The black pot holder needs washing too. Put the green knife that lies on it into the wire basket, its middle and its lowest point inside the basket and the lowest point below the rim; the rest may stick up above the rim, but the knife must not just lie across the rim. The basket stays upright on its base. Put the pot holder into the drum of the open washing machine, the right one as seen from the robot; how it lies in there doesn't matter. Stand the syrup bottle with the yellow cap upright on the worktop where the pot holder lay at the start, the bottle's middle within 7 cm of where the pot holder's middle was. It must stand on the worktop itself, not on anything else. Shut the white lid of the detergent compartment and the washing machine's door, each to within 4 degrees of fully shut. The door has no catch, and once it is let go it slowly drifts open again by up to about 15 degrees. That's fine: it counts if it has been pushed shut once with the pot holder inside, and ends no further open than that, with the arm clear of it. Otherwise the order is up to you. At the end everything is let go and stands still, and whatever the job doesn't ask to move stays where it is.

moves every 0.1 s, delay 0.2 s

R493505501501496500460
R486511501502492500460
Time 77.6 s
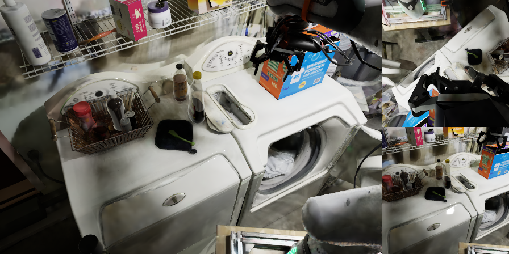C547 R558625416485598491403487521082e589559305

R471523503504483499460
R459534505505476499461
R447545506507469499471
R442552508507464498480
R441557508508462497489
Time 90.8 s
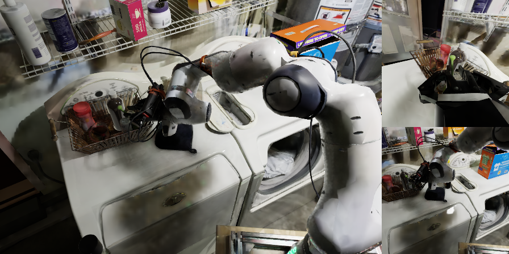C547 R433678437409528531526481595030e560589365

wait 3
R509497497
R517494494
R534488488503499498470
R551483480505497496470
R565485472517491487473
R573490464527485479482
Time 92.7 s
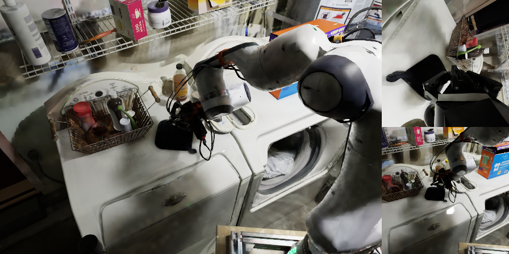C547 R476688430422561515446423534000e572572350

R517518501511488490500
R511511500507493493500
R507507499504496495500
R506504500503498496500
R506504500502498496500
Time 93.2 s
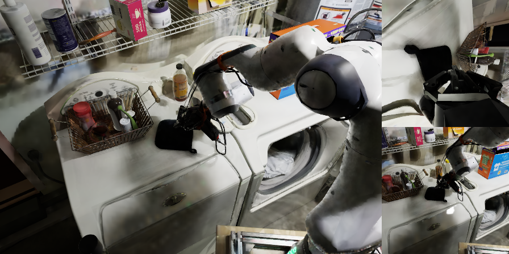C547 R481693431426566512435425514000e572573352

R506504500502499496500
R505503499501499497500
R503503498
R501502497
R501501497
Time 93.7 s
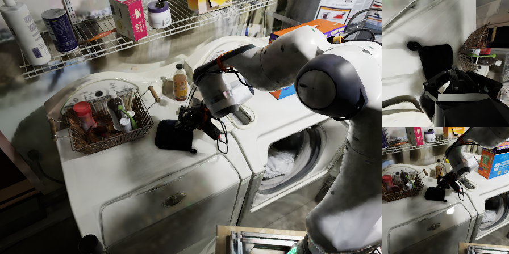C547 R482694432428568513433427511000e572573352

R500500497
hold
hold
hold
hold
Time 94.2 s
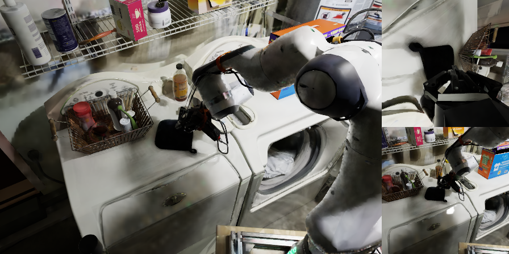C547 R482694431428568512432427511000e572573352

hold
hold
hold
hold
hold
hold
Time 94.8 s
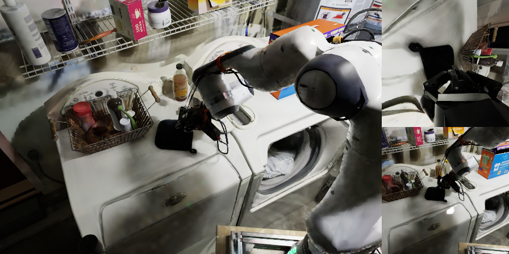C547 R482694431428568512433427512000e572573353

R494507503
R487515506
R477526512
R468537518
R466543521
R468546522
R477542519
R484536517
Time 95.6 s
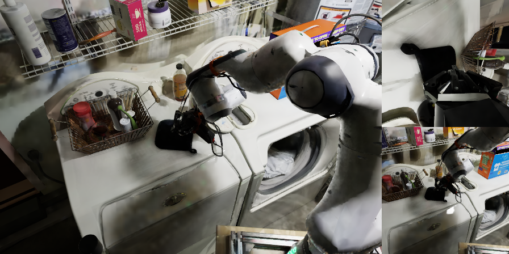C547 R477702432429569511432428512000e569578358

R489524514
R491515512
R493512510
R494512508
R497512499
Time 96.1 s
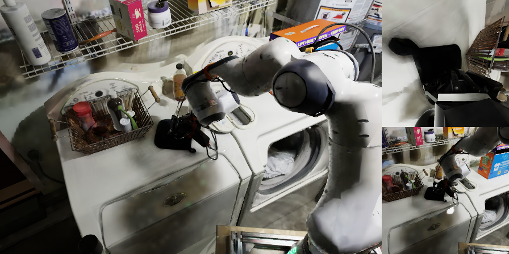C547 R473709434428569510432427512000e566584364

R500512490
R505512477
R509513464
R514513453
R519511447
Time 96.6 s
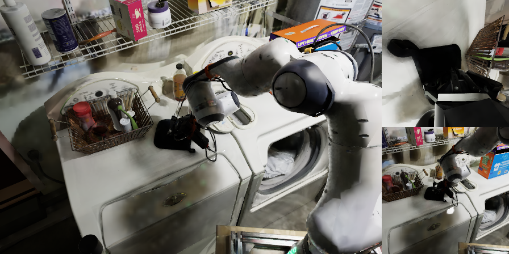C547 R472709433427567513434426512000e566584364

R524511443499498497500
R526511442499498497500
R527511442499498497500
R527511442500498498500
R525511446499498498500
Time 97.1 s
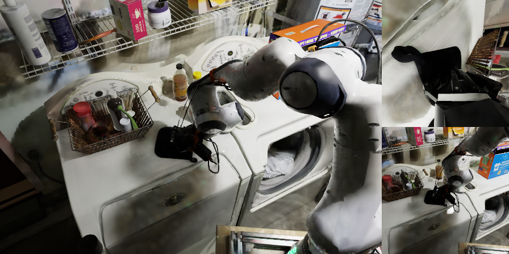C547 R475710419427567514434426512000e567579359

R523511451
R518511463499498498500
R514511473
R511510480
R509510484
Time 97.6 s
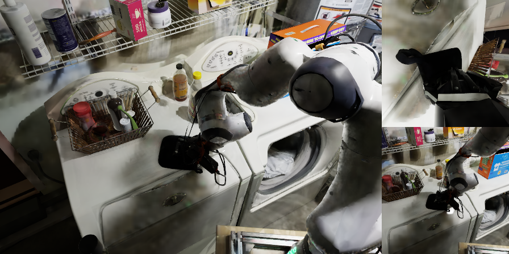C547 R480710406428568514433427513000e569574353

R508510486
R507510487
R507510487
R507510487
R507510488
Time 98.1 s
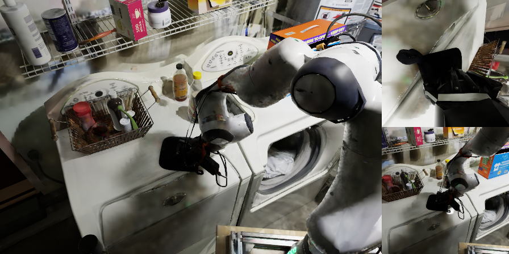C547 R481710406428568514433427512000e569574352

R507510489
R506510490
R506510490
R506510490
R506510490
R506510490
R506510491
R506510491
R506510491
R506509491
R506509491
R506509491
R504503495
R502497499
R502493508
R503489517
R505492524
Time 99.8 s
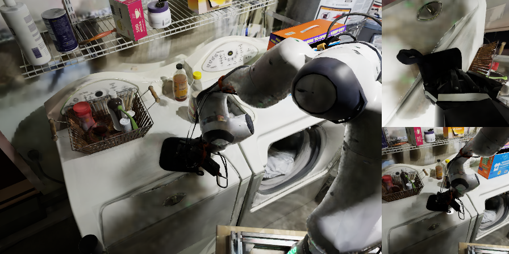C547 R481710405428568513433427512000e569574352

R506496531
R504502528
R501509522
R497509516
R496508513
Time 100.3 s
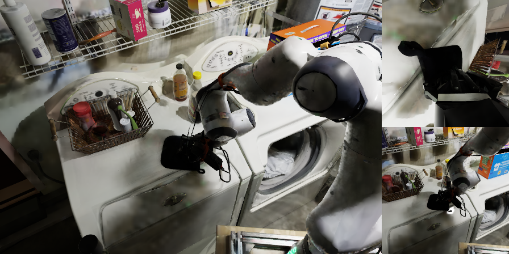C547 R484710409429569512432428511000e570574352

R500507504
R504507497
R508507489
R511507482
R511507483
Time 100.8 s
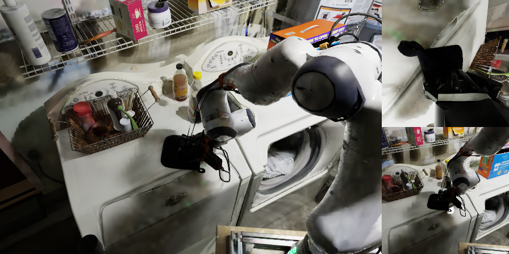C547 R484710410429569513432428512000e570574353

R511508485
R509508489
R508508491
R507507492
R507507493
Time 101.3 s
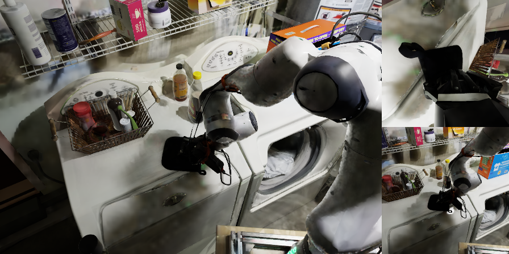C547 R485710407428568513433427512000e570573352

R506507493
R506507493
R506507493
R506507494
R506507494
R506507494
R506507494
R506507494
R506507494
R505506489
R504505484
R505505477
R506505471
R506506474
R505505480
R504505486
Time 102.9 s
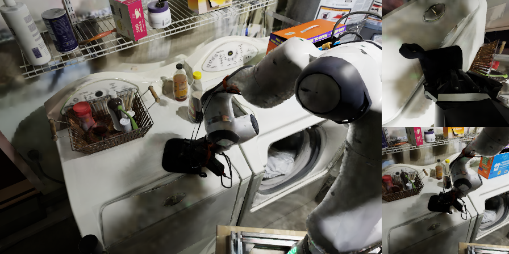C547 R486710403428568514433427513000e570572350

R503505490
R502505492
R502505492
R502505493
R502505493
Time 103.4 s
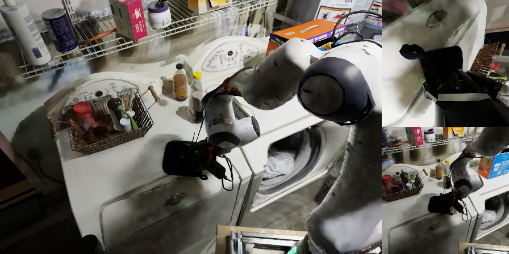C547 R486710401428569513433427512000e570571348

R502505493
R502505494
R502505494
R502505494
R502505494
R502505494
R502505494
R502504494
R502505494
R502496494
R502488495
R505471494500499501500
R508455495
R527455490501501506500
R545459485503503509500
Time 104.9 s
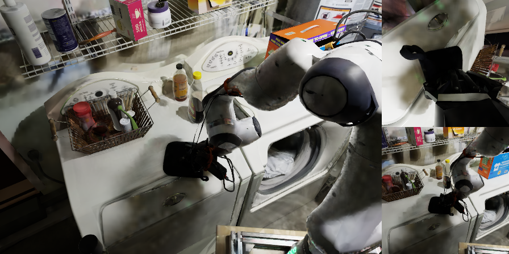C547 R487709400429569512432428512000e571570346

R562469478503505512500
R571476476504506513500
R567486479505506515540
R559493482506506516540
R536509491506506516540
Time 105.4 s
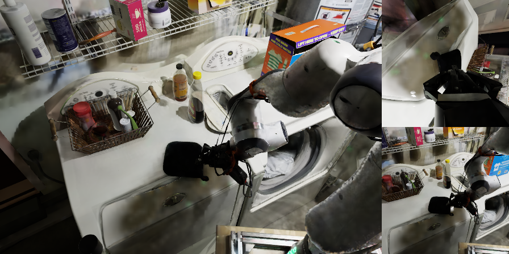C547 R505703392424563514438423514001e579563334

R515522501506506515540
R499526509505505512532
R492528513504503510524
R492520516503503507515
R493511520502502505507
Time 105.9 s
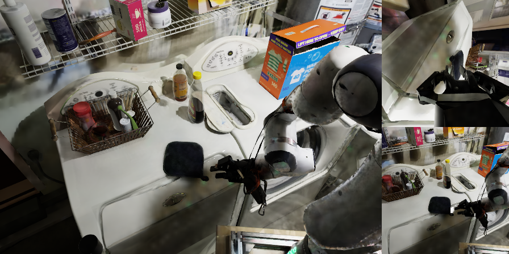C547 R518709384416550521451414513041e583564337

R494503522502502503500
R495497522503502503500
R496495520503502503500
R496495519503502503500
R498496515502502502500
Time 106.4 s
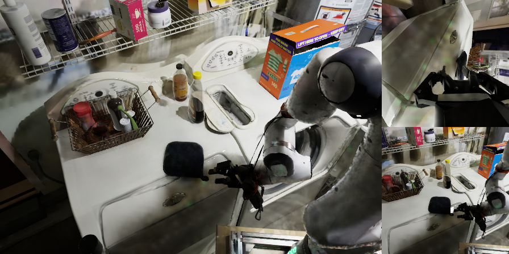C547 R516714385415548522454412513052e583568347

R499499510
R499500505
hold
hold
hold
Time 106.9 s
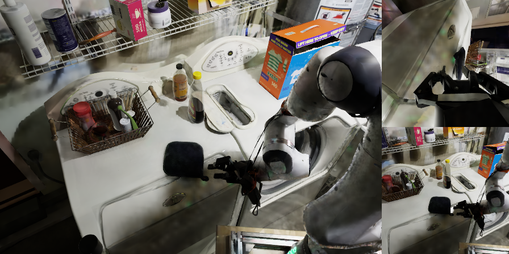C547 R516713389414546524456411513052e583568348

hold
hold
R491499502502500504500
R482499506503500509500
R477499508504500513500
R475502509504499516500
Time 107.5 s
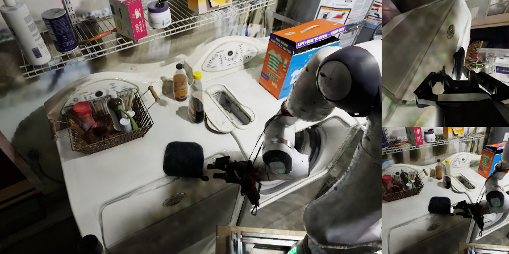C547 R514712390413542525460409511052e583570351

R477503509503500514500
R479504508502500511500
R480502506501499507500
R480499505500499504500
R481496504
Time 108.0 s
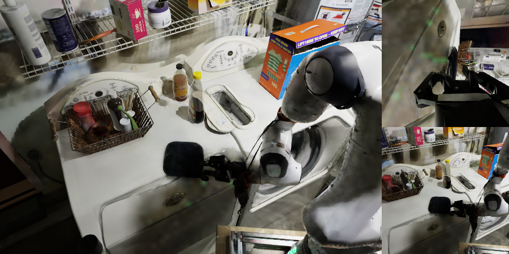C547 R506711392407527527474404507052e582575359

R480495501
R483496499
R487498497
R491500496
R494501495
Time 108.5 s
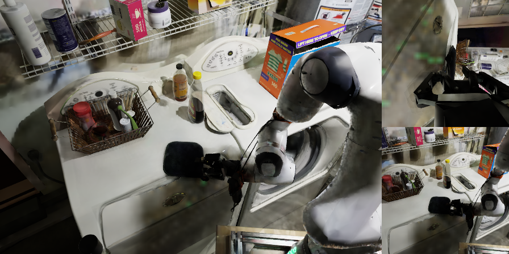C547 R501710395407523528478403506052e581578362

R495501495498499499460
R495501496498499499460
R496502497498499498460
R498501498499499499460
R499500500499500499469
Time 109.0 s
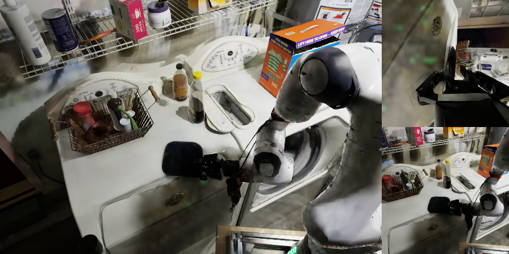C547 R500710394407523527477403506035e581577362

R501499501500500500478
R501499501500500500487
R502500500500500500489
R503500500500500499490
R503500499500500499490
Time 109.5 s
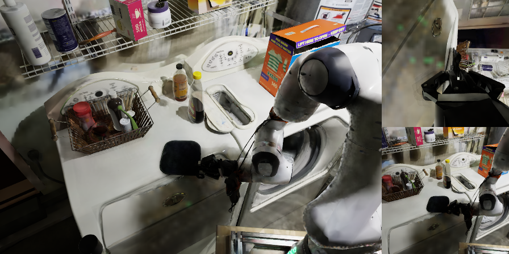C547 R499710394406524526477403506010e580577362

R503501499
R503501499
R503501499
R503502499
R503502498
R503502498
R503502498
R503502498
R503502498
R502503498
R502503498
R502503498
